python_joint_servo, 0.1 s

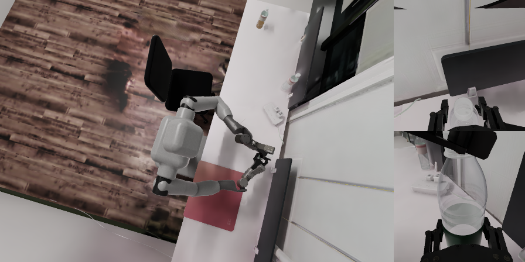R joints 37 1 -32 -45 13 -4 39, 585 114 162, 45 88 -17, 89 -46 0, 60. L joints -33 28 38 -107 -66 42 49, 586 118 283, 90 -13 -43, -14 -99 0, 50. Camera 138 -68 1486, -5 16 -99, 96 29 0
right.servo_j([0.644, 0.017, -0.553, -0.787, 0.222, -0.071, 0.680])
right.gripper.move(0.060)
left.servo_j([-0.581, 0.485, 0.664, -1.874, -1.151, 0.738, 0.853])
left.gripper.move(0.050)

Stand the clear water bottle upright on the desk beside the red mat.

right.servo_j([0.643, 0.018, -0.551, -0.788, 0.223, -0.072, 0.680])
right.gripper.move(0.020)
left.servo_j([-0.583, 0.489, 0.607, -1.955, -1.227, 0.814, 0.928])
left.gripper.move(0.051)
